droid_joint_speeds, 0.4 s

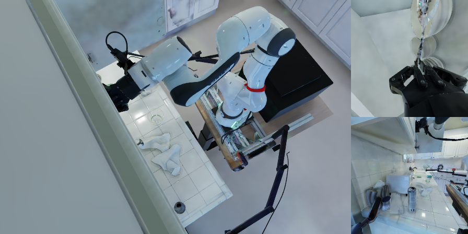R joints 24 -28 -25 -124 -10 171 -73, 615 -41 673, 95 4 -32, -32 30 -90, 18. Camera 523 327 1351, -17 -33 -93, -89 46 0

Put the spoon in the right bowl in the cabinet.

[0.49, 0.40, -0.51, 0.32, 0.57, 0.10, -0.15, 1.00]
